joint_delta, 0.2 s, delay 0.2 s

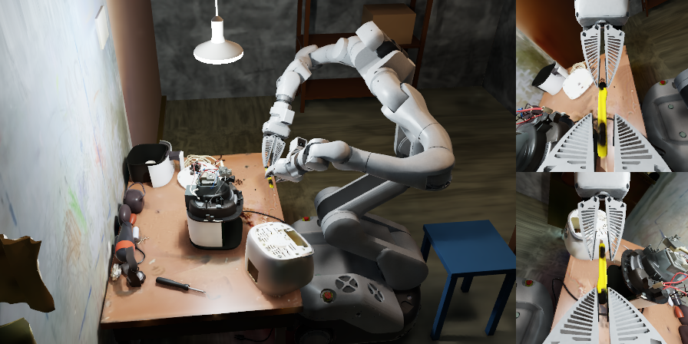R joints -26 -67 -40 -157 22 -51 30, 368 43 213, 31 67 -67, 91 0 42, 15. L joints 105 72 -43 -138 -21 11 -48, 366 134 216, 32 -65 -69, -90 1 -43, 34. Camera 583 1626 1269, -9 -82 -56, -99 11 0

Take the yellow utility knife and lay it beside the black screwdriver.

R500500500500500499500485 L477497520493510517499466
